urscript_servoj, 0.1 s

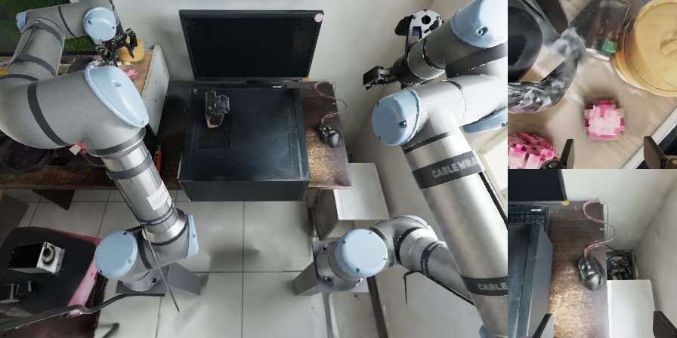R joints -72 -54 -111 -77 81 16, 379 -382 431, 49 -1 -87, -1 -100 1, 88. L joints -71 -112 -76 -71 95 -25, 692 442 269, 15 14 -98, 70 -72 0, 66. Camera -143 -40 926, 49 0 -87, -1 -100 0
servoj([-1.2589, -0.9385, -1.9407, -1.3433, 1.4157, 0.2710]) # right
rq_move(0) # right
servoj([-1.2443, -1.9542, -1.3307, -1.2397, 1.6617, -0.4416]) # left
rq_move(62) # left

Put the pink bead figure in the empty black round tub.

servoj([-1.2439, -1.9602, -1.3358, -1.2291, 1.6616, -0.4409]) # left
rq_move(61) # left
